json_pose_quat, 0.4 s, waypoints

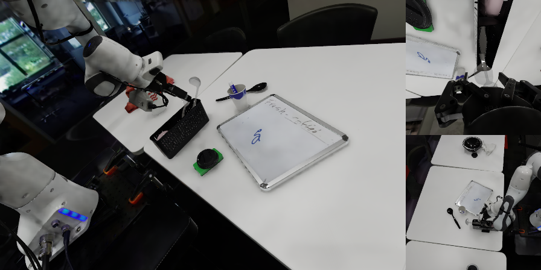R 510 26 172, 49 3 -87, 9 99 8, 88. Camera 172 -594 508, 37 70 -61, 62 -68 -39
{"arm": {"position": [0.510, 0.026, 0.172], "rotation": [0.252, 0.056, 0.966, 0.028], "gripper": 0.088}}

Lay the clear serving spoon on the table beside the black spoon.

{"arm": {"position": [0.515, 0.028, 0.165], "rotation": [0.255, 0.066, 0.964, 0.026]}}
